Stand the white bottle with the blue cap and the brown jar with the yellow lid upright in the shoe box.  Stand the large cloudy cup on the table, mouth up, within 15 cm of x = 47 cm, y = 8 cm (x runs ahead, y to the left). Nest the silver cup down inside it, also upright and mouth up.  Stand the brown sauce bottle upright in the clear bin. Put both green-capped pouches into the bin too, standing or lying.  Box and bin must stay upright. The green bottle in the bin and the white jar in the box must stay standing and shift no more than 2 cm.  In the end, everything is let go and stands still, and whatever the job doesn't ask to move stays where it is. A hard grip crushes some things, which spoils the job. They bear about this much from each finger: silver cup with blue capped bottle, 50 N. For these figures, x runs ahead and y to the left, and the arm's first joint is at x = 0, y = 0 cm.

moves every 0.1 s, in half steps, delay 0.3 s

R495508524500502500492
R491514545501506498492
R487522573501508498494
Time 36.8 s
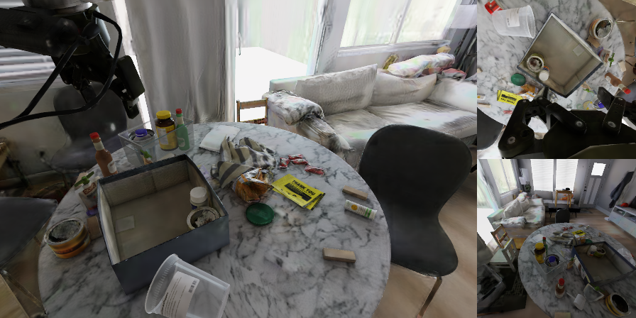C535 R442547350501598518407495536088e355473256

R484528591502512499500
R484532597502512499500
R486532598502514499500
R488528599502514499500
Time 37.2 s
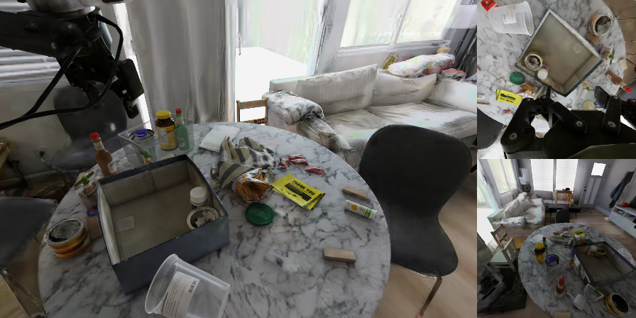C535 R441548354502598518407495537080e355472257

R490524599502514499500
R491522602503514497500
R493522604503514497500
R491522602502512499500
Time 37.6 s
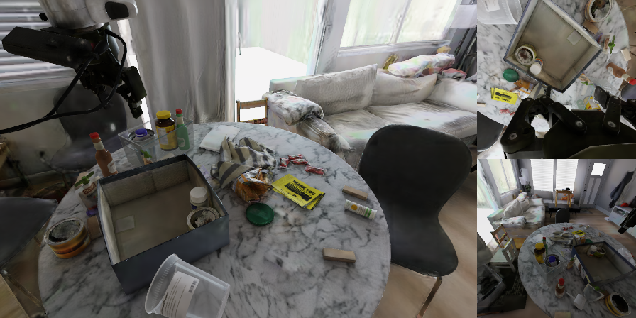C535 R437554369504598518409496542080e359471265

R491522604502512499500
R493522604502514499500
R493522602502514499500
R493524604502514499500
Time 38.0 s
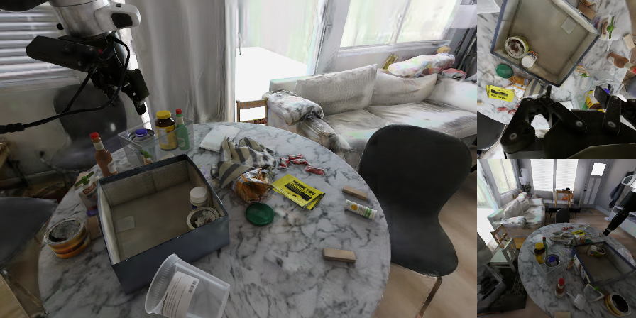C535 R435559382507598518412498547080e363470273

R494524605503514497500
R495524603501512496500
R497526603501512496500
R497526603502512494500
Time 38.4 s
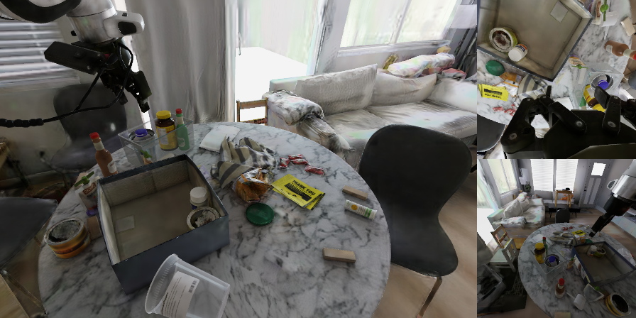C535 R432563395508598519415497552080e367470283

R497526603502512494500
R497526603500514494500
R496526605502514494500
R496524605502512494500
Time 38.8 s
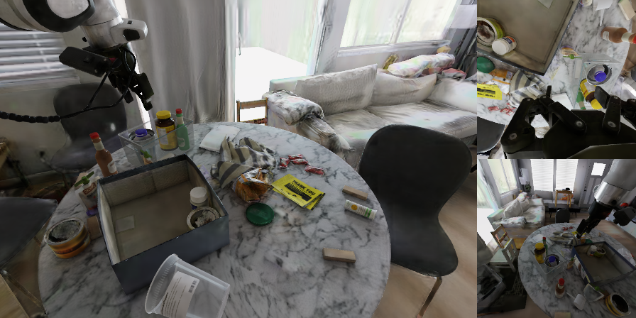C535 R429567409510598520417497556080e371472292

R496526607501512496500
R496526607501512496500
R496526605502514494500
R496526607502514494500
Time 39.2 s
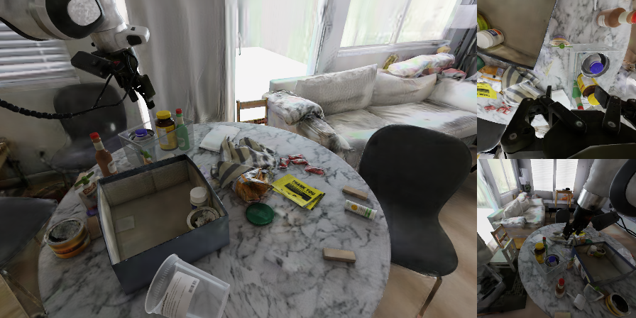C535 R426572422512597519421498561080e374476303

R494526607502514494500
R494526605501512496500
R494526605499512496500
R498526599499512496500
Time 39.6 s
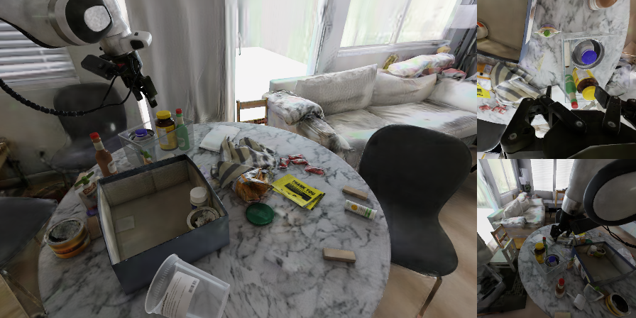C535 R424576435515597520424498565080e377481313

R499522589497512495500
R502518573497510495500
R505512562497510495500
R508508550497508495500
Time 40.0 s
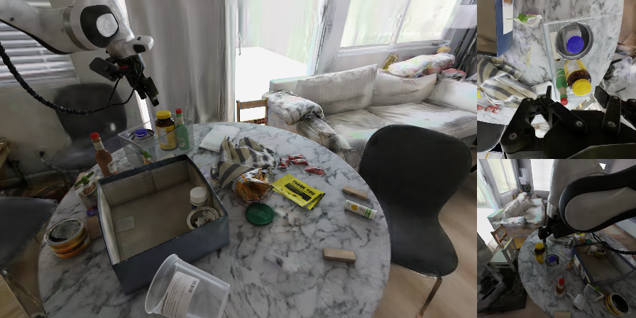C535 R421580449516596521427498569080e379488324

R509506542497508495500
R509504534497508495500
R506502529497506495500
R507502525497506495500
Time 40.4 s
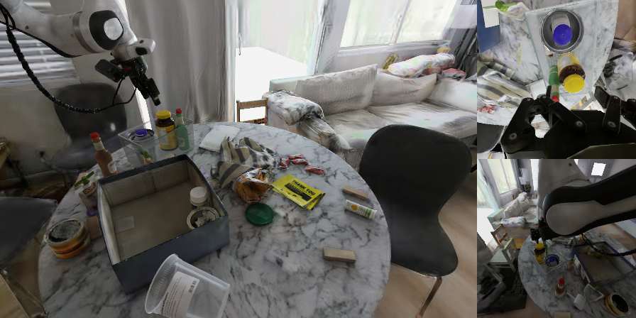C535 R420583458517596520429498571080e380494331

R506502523497506495500
R506502523497506497500
R507500519497504497500
R507500512497504497500
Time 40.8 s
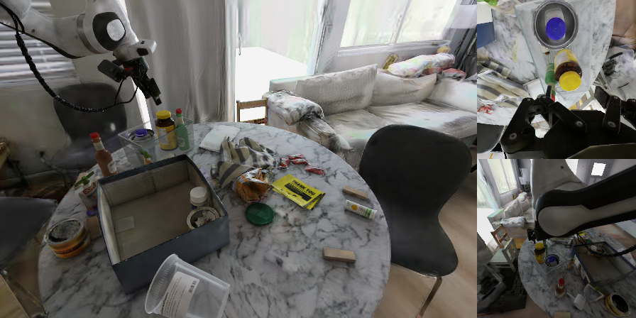C535 R420584462518596520431498572080e380498334

R508498507497504497500
R507498504497504497500
R506496502497504497500
R506496502497504497500
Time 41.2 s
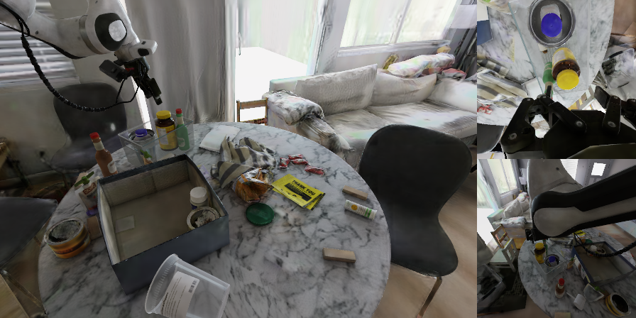C535 R420585464518596520431498572080e380500336

R506496502
R504498501
hold
hold
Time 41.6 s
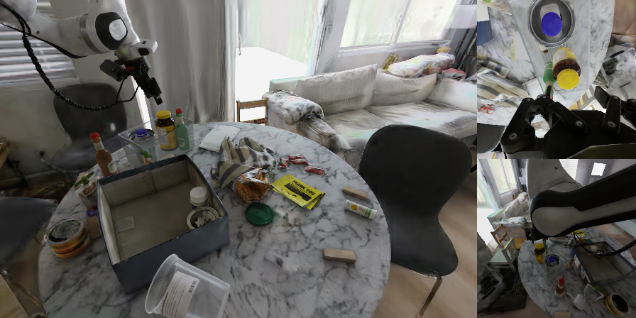C535 R420585464519596519432499573080e380500336

hold
hold
hold
hold
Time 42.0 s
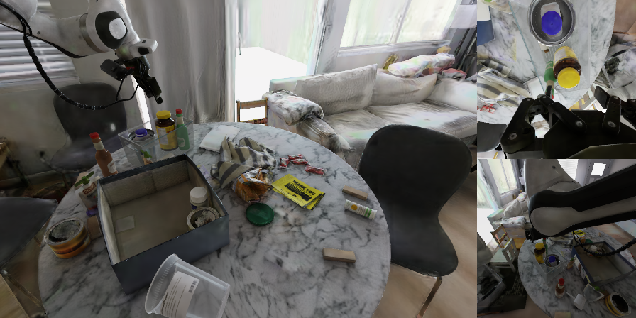C535 R420585464520596519433500574080e380501337

R503514505
R507530510
R512550516
R516564523
R517566526
R518564530
R517554528
R514544525505498497500
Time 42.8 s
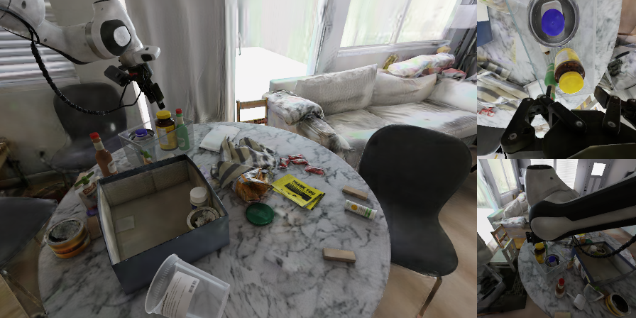C535 R422591465520597516433501574080e381504339

R512528522505498497500
R509518519505498497500
R506508516506498500500
R504502516506498500500
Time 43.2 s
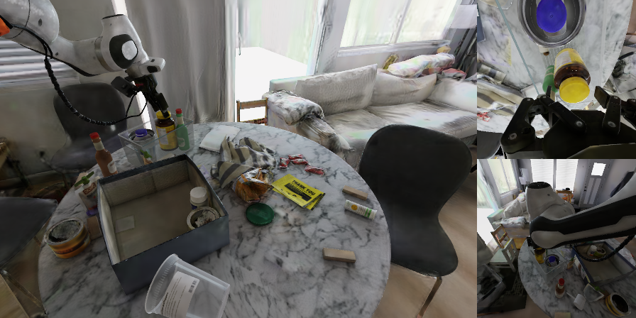C535 R423600467520597516433502574080e382510343

R502500513506498500500
R503500511
R503500511506498500460
R504500509504498499460
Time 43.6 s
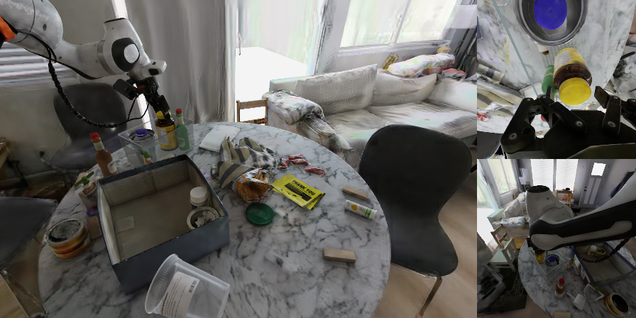C535 R424602467520597516433502574080e382511344

R502502507504498501460
R501502502502498501460
R501502502502500501460
R499502502502500501460
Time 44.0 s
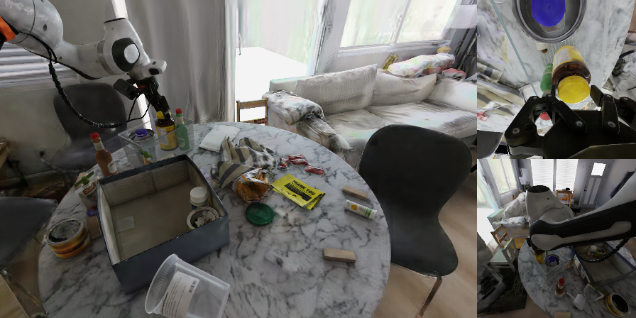C535 R424601468521596518433501574062e382511344

R500502500502500501460
hold
hold
hold
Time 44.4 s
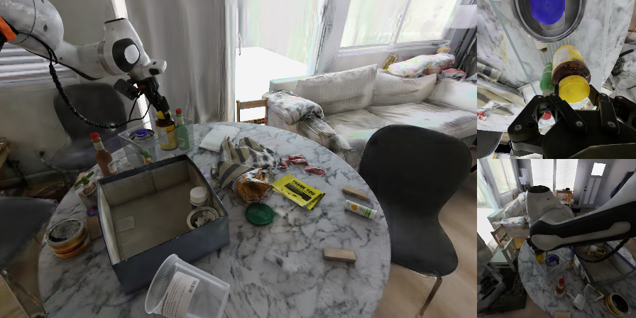C535 R424601469521596518432501574056e382512344

hold
R495478494
R492454491
R491412489
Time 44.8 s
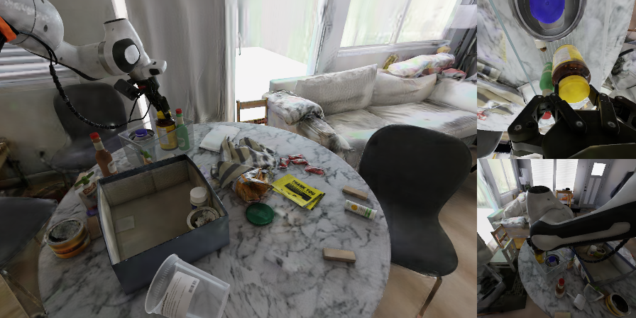C535 R425601469521596519432500574056e382511344

R489370488
R489332486
R488358484
R487354486495498503490
R487354488495498503490
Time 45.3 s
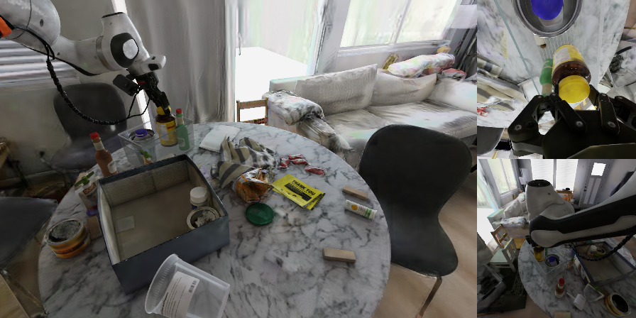C535 R425597470522596520433500574056e382510343

R486342490495498503490
R488330492
R485324494
R485368494
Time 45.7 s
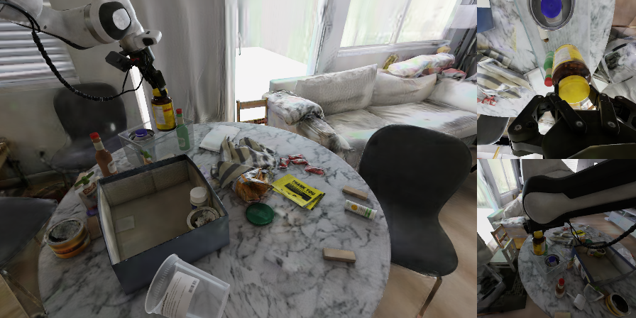C535 R425576469522596520433500574056e381504339

R485414496
R487458496
R488478497
R490484497
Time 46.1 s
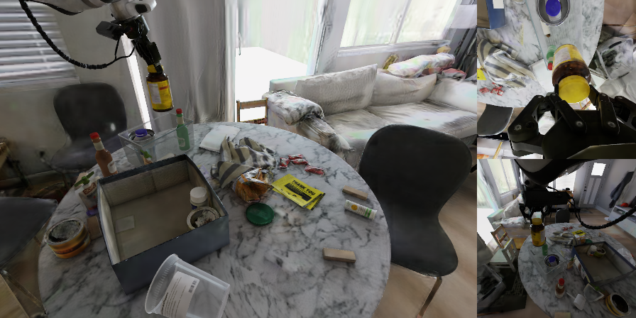C535 R425556469522596520433500574056e380504339

R490480497
R490476499
R494476500
R496484501
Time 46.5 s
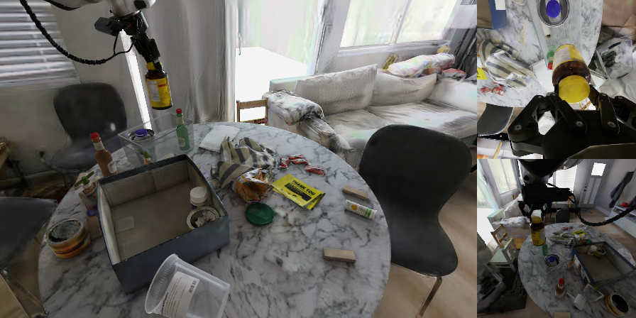C535 R424554468521596519433501574056e380504340

R500494500
hold
R502504499
R502504499
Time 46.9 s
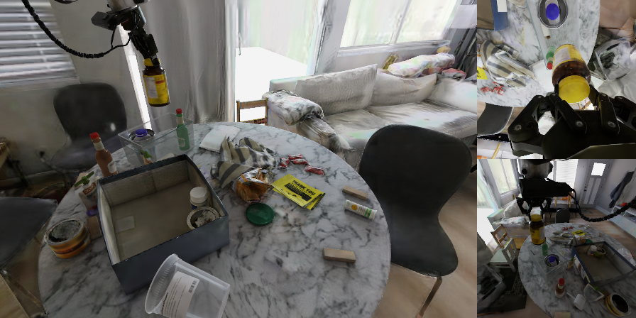C535 R423551468521596519432500573056e380505340

hold
hold
hold
hold
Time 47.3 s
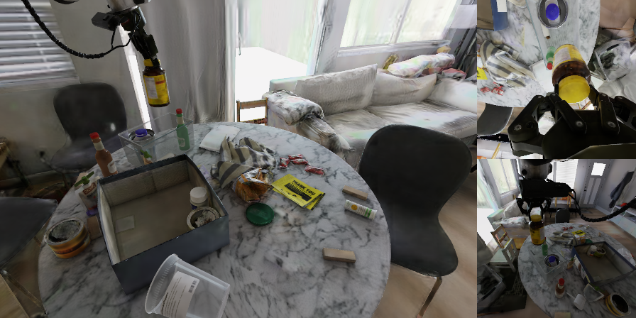C535 R423552468520596518432500573056e380505340

R504496478
R508496457
R512498429
R512500401
R509502384
R504506372
R499512366
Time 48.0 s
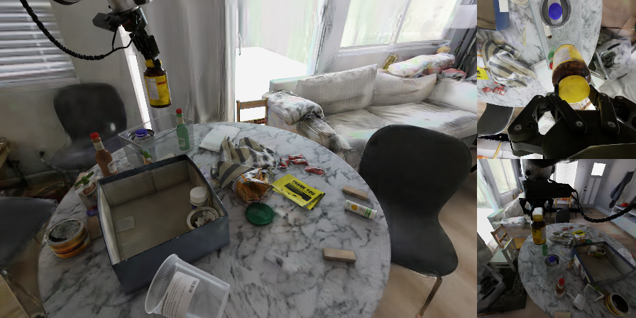C535 R425552466521596519432500574056e380501337

R497516368499500502490
R495518367
R494518369
R496516372
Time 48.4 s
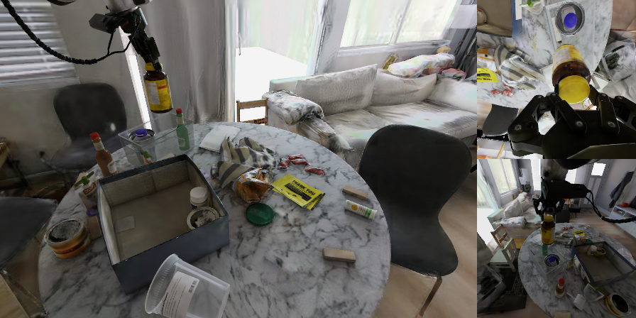C535 R429552452521596518433501574056e379489325

R496516372
R495516374
R495516376502500501490
R494514377
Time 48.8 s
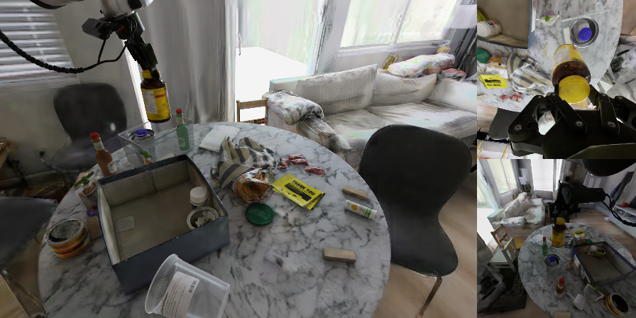C535 R431554437521596517433501575056e376481313

R495514380
R497514382
R497514382
R497514382
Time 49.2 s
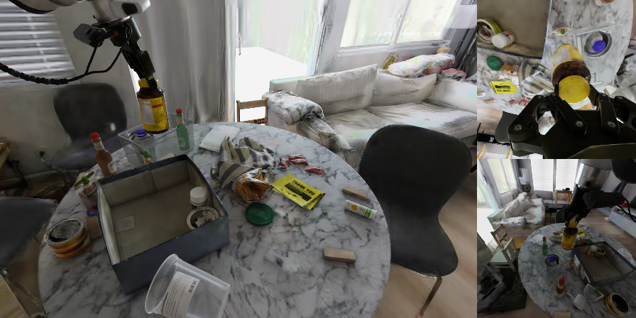C535 R433556422521597516434502575056e374475302

R494512384506500500490
R494512384506500500490
R494512384506498500490
R495512388506498500490
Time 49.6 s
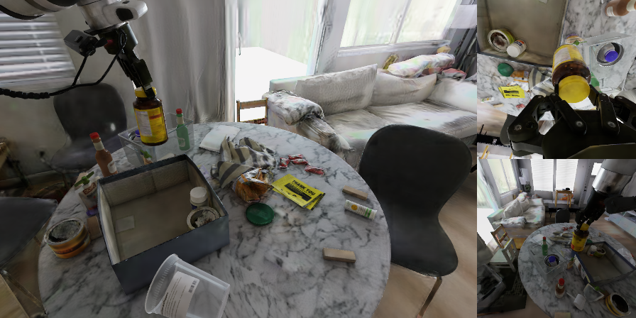C535 R436558407520597515434502575056e371472291

R495512388505498497490
R495512388505498497490
R496512391505498497490
R499512389505498497490
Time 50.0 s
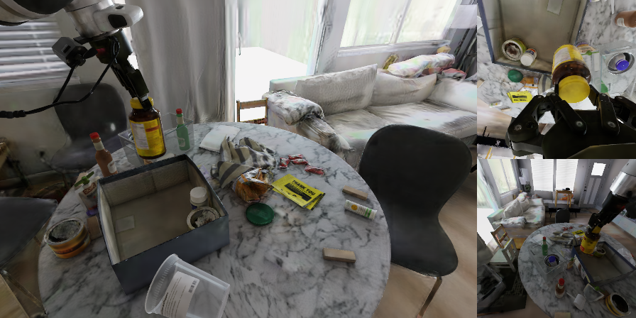C535 R438560392520597515435501576056e367470280

R501512390506498495490
R500512392506498495490
R500512392504498495490
R501512390504498493490
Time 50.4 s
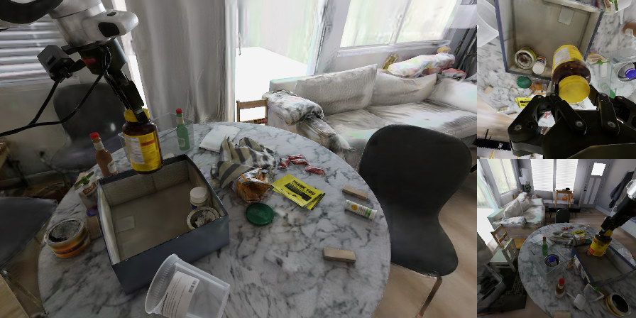C535 R439562378519597515435501576056e363470270

R502512392504498493490
R502514392504498493490
R502516394504498493490
R501516396504498493490
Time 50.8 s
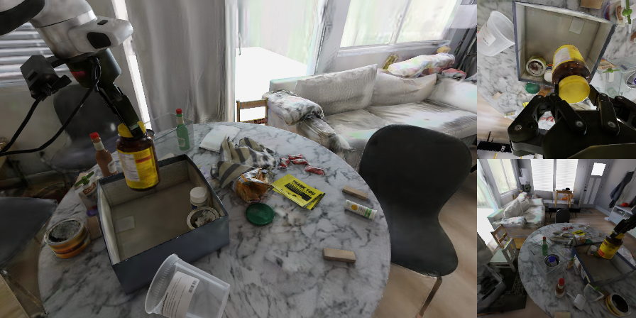C535 R441564363518597516436500577056e359471261

R500532408504496493490
R498548420504496493490
R495570446502496492490
R492588471502498492490
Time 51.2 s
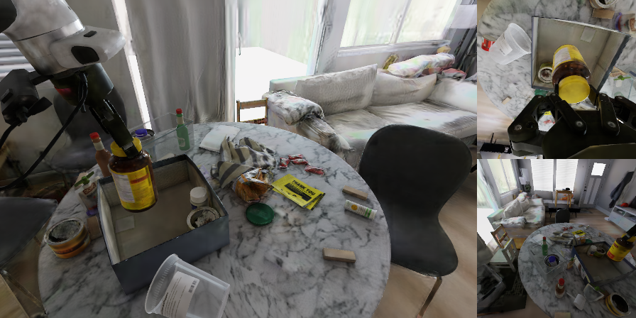C535 R444566349518597516437499577056e354474252

R489596486502498492490
R492602493500498494490
R497598495
R499588496
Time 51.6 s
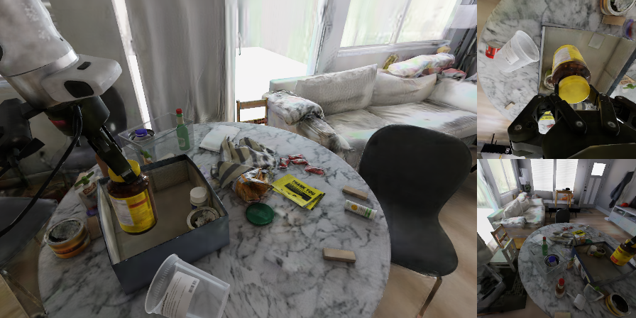C535 R444575341519597517436499577056e352475250

R501568496
R501556496
R499546496
R500538494
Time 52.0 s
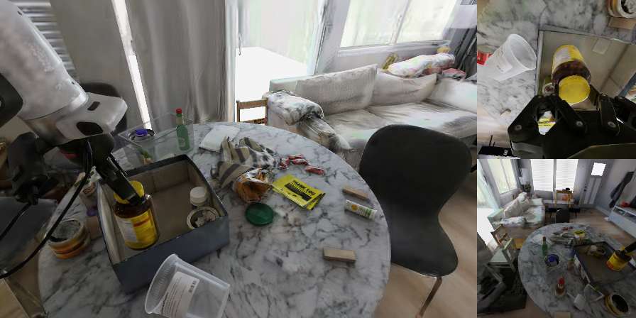C535 R443587341519597517436499577056e356473255

R496534493
R496530493
R493526494
R493524494
